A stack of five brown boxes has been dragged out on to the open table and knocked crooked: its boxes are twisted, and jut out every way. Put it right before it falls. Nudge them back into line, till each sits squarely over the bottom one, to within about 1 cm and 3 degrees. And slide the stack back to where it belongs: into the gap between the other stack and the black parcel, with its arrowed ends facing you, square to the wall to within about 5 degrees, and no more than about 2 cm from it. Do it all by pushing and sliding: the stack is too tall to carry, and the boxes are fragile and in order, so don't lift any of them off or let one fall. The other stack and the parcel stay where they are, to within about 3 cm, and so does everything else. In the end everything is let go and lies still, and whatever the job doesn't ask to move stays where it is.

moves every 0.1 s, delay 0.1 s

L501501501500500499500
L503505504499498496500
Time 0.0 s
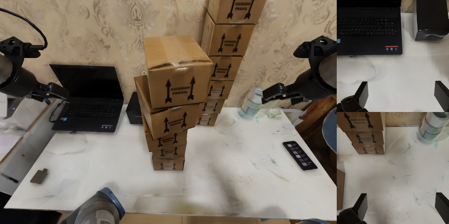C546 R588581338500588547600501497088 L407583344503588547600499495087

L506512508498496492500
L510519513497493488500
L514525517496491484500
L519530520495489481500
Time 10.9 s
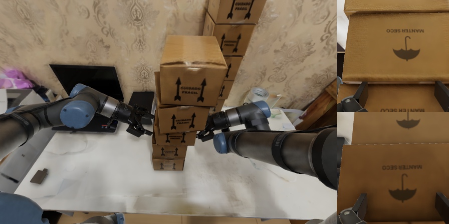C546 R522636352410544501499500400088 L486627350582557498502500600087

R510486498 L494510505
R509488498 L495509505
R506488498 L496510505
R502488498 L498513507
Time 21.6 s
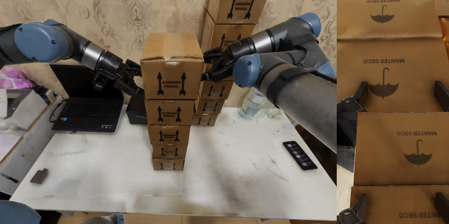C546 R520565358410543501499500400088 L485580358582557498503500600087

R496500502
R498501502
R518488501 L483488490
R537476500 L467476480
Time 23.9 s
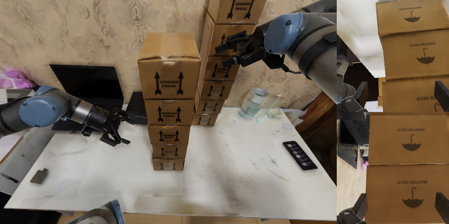C546 R537553358410543501499500400088 L467627335578563498508493599087

L512581455503502503500
L514572454503502503500
L514562457502502502500
L513550463502501502500
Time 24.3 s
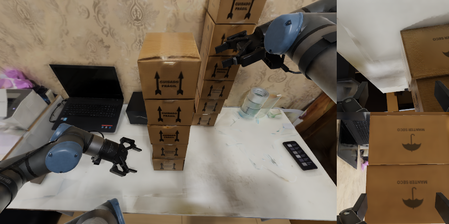C546 R537553358410543501499500400088 L471655319576565499510490599087

L510537472
L507522482
L502509492
L500502498
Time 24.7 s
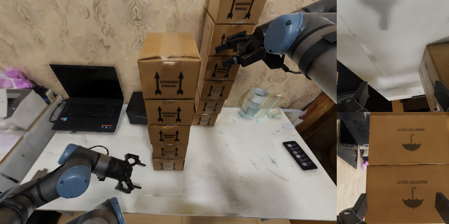C546 R537553358410543501499500400088 L475667310575566499511489599087

hold
hold
hold
L503501498504503504500
L507502497508505508500
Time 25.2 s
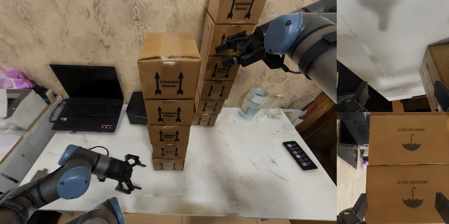C546 R537553358410543501499500400088 L475667309575566499511489599087

L510503495510507510500
L510503496510506510500
L509503496510507510500
L510503496510506510500
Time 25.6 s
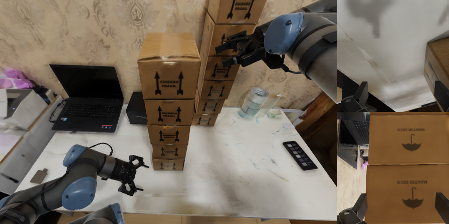C546 R537553358410543501499500400088 L478668308566575503521478595087

L510504496510506509500
L510504496510506509500
L509503497510507509500
L510503497510507510500
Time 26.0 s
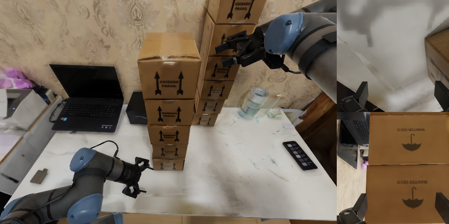C546 R537553358410543501499500400088 L481669307558581508531469590087

L510503498510506510500
L510504498509506510500
L510504499509506510500
L510504499509506510500
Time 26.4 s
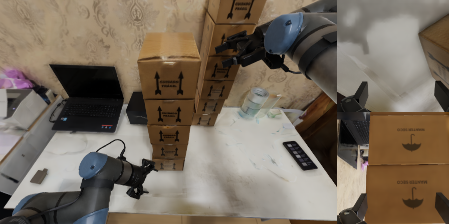C546 R537553358410543501499500400088 L485670307548587514542463583087

L510503500510506509500
L509503501510506509500
L510504502510507510500
L510504502510506510500
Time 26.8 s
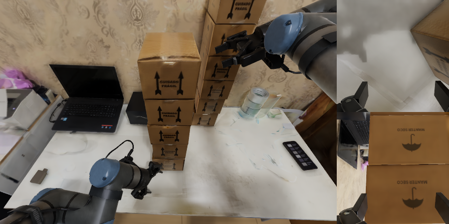C546 R537553358410543501499500400088 L488671307539589522553458574087

L510503503510506510500
L509503504510506509500
L509503504510507510500
L508503505510507509500
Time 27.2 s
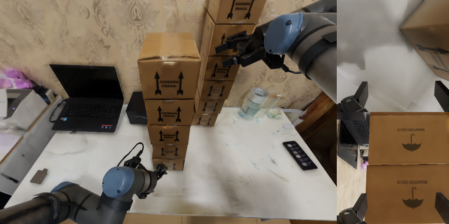C546 R537553358410543501499500400088 L492673308530590531564457564087

L508503506510506510500
L508503507510506509500
L508503508510506510500
L507503508510506510500
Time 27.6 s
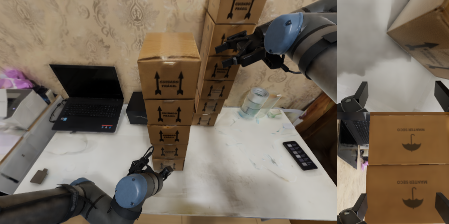C546 R537553358410543501499500400088 L494674310522589540574458553087

L507503508510506510500
L506503508510507510500
L505503509510507509500
L505502510510507510500
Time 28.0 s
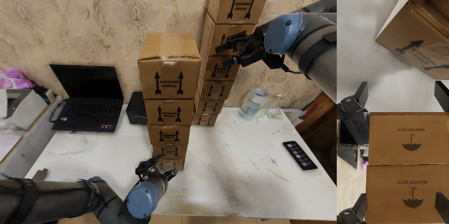C546 R537553358410543501499500400088 L497675313515585550582461541087

L505502510510506509500
L505502510510506510500
L504503509510506509500
L504502510512508512500
